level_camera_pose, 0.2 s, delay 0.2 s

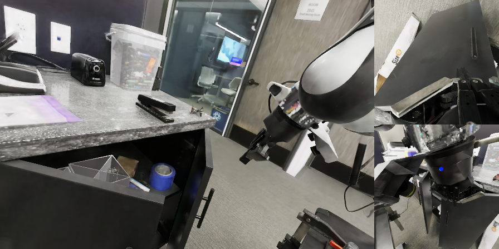R 220 218 432, -21 93 30, -40 20 -89, 0. Camera 206, 9 35 93, 97 -25 0
R555555358479593530460520411000

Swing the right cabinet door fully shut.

R543575370473589537468528409000
